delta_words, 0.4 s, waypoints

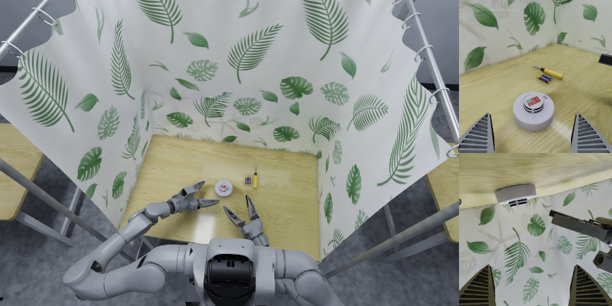R 46 1239 506, -50 -14 86, -83 -21 -52, 119. L -81 1297 585, 69 49 53, 61 0 -79, 118. Camera 1381, 1 85 53, 100 -1 0

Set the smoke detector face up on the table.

done
